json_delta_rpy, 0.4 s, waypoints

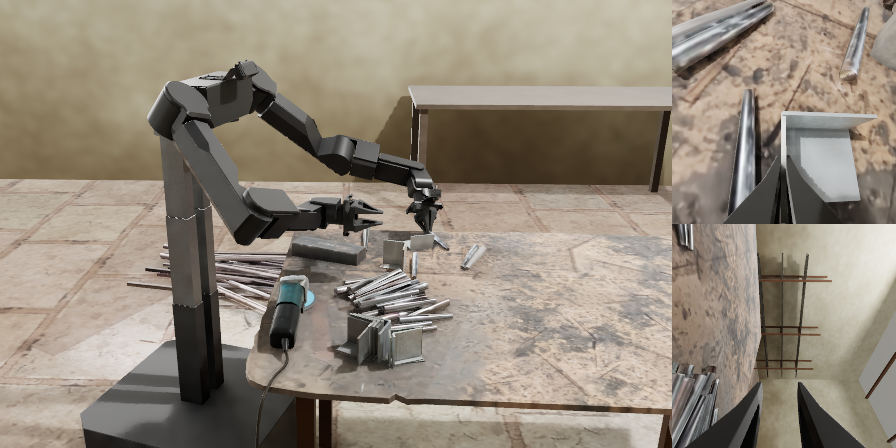R 493 -44 180, 100 10 0, 0 0 100, 27. L 564 269 34, 32 -64 -69, -81 -57 15, 3. Camera 969 -1739 804, -31 89 -34, 94 33 0

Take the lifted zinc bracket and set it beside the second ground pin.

{"right": {"position": {"x": 0.0, "y": 0.0, "z": 2.0}, "rotation": {"roll": 0.2, "pitch": 0.1, "yaw": 0.0}, "grip": 0.28}, "left": {"position": {"x": 1.9, "y": 0.7, "z": -6.0}, "rotation": {"roll": 0.4, "pitch": 0.9, "yaw": 0.3}, "grip": 0.26}}
